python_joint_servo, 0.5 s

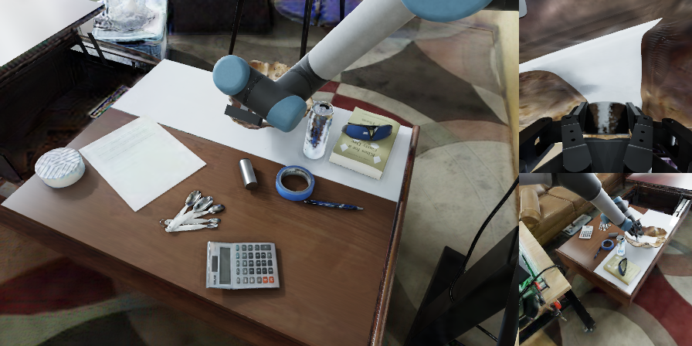R joints -180 14 42 -156 -134 -105, 764 -42 86, 13 -70 -71, 98 18 0, 44. Camera 337 610 691, 37 -53 -76, -81 -59 3
arm.servo_j([-3.148, 0.244, 0.731, -2.729, -2.342, -1.833])
arm.gripper.move(0.044)

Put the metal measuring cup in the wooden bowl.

arm.servo_j([-3.149, 0.269, 0.701, -2.722, -2.342, -1.834])
arm.gripper.move(0.004)
